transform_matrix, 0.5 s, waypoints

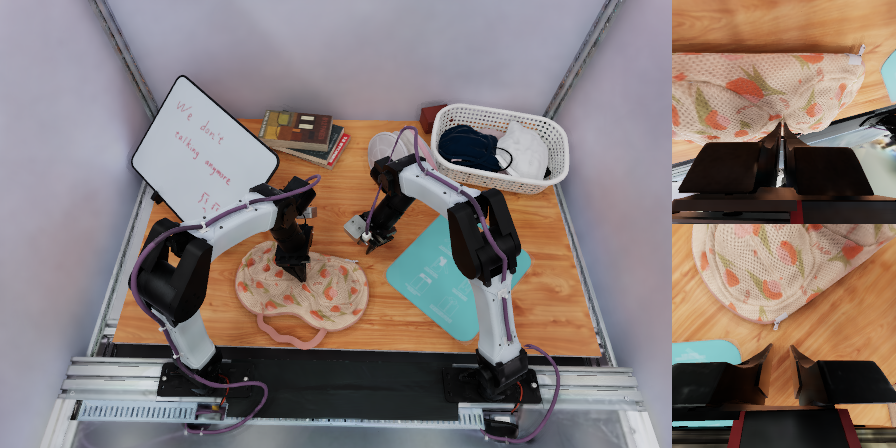R 312 -38 43, -41 55 -73, 71 69 13, 28. L 225 106 59, -5 -24 -97, -10 -96 25, 0. Camera -172 12 955, 51 2 -86, 2 -100 -1
right matrix: -0.576 0.710 -0.405 0.312 0.469 0.693 0.548 -0.038 0.670 0.125 -0.732 0.043; gripper: 0.028
left matrix: 0.994 -0.097 -0.054 0.225 -0.107 -0.964 -0.242 0.106 -0.028 0.246 -0.969 0.059; gripper: 0.000

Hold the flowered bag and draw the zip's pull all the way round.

right matrix: -0.552 0.714 -0.431 0.302 0.477 0.694 0.539 -0.040 0.684 0.093 -0.724 0.038
left matrix: 0.995 -0.086 -0.050 0.225 -0.095 -0.973 -0.212 0.110 -0.030 0.216 -0.976 0.051
